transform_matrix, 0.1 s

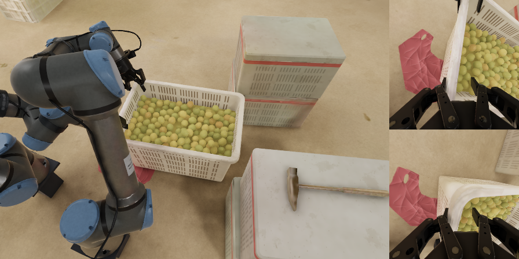R 538 69 276, -1 -48 -88, 52 -75 40, 56. L 330 -18 287, 49 -10 -86, 52 -76 38, 57. Camera 42 -585 1073, 48 32 -82, 56 -83 0
right matrix: 0.855 0.518 -0.008 0.538 0.453 -0.754 -0.475 0.069 -0.253 0.403 -0.880 0.276; gripper: 0.056
left matrix: 0.696 0.521 0.494 0.330 0.639 -0.763 -0.095 -0.018 0.327 0.382 -0.864 0.287; gripper: 0.057

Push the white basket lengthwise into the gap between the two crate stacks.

right matrix: 0.858 0.513 0.003 0.539 0.452 -0.754 -0.477 0.072 -0.242 0.410 -0.879 0.279
left matrix: 0.695 0.517 0.500 0.329 0.640 -0.762 -0.101 -0.015 0.329 0.390 -0.860 0.287; gripper: 0.056
